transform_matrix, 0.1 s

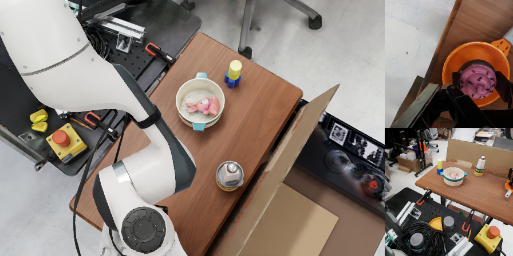R 639 -258 42, -1 0 -100, -50 87 1, 50. Camera 733 -250 1041, -19 24 -95, 78 62 0
matrix: -0.865 -0.502 -0.014 0.639 -0.502 0.865 -0.002 -0.258 0.013 0.005 -1.000 0.042; gripper: 0.050

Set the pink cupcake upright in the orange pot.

matrix: -0.865 -0.502 -0.006 0.641 -0.502 0.865 -0.006 -0.257 0.008 -0.003 -1.000 0.039; gripper: 0.063
